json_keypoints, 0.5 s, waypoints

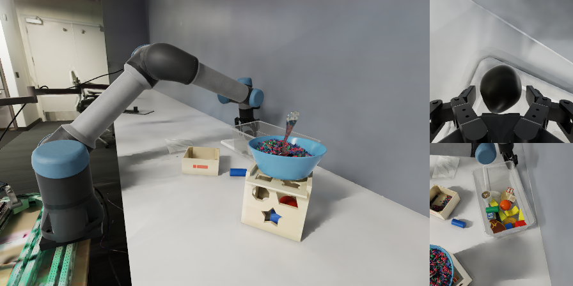R 788 292 43, 20 2 -98, 49 -87 8, 70. Camera 124 -618 355, 43 85 -32, 90 -44 5
{"arm": {"points": [764.3, 289.2, 160.3, 766.1, 330.7, 39.1, 810.1, 252.5, 46.4]}}

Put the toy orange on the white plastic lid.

{"arm": {"points": [767.2, 287.1, 282.2, 759.3, 328.0, 161.0, 804.1, 249.7, 165.3]}}
